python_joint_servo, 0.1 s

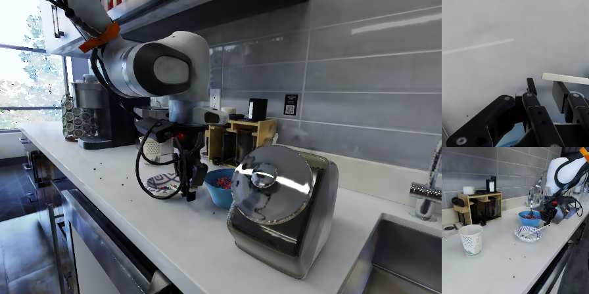R joints -3 -10 -18 -150 -4 141 9, 398 -144 52, -1 0 -100, 46 89 0, 26. Camera -6 -442 280, 86 46 -22, 48 -88 3
arm.servo_j([-0.048, -0.171, -0.310, -2.620, -0.070, 2.456, 0.162])
arm.gripper.move(0.026)

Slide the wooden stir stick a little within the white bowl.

arm.servo_j([-0.052, -0.207, -0.310, -2.652, -0.085, 2.465, 0.170])
arm.gripper.move(0.027)
